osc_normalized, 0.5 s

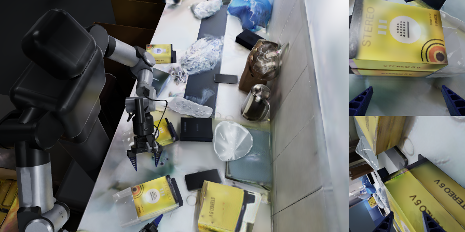R 392 -302 118, 40 77 -50, -46 -30 -83, 36. L 288 -116 152, 21 -70 -68, -83 -50 26, 89. Camera 491 -474 1159, -11 54 -84, 98 21 0

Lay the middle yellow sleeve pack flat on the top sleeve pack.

[0.034, -0.049, 0.118, -0.007, -0.003, -0.004, -0.16, 0.000, 0.006, 0.018, -0.002, -0.004, -0.001, -0.74]
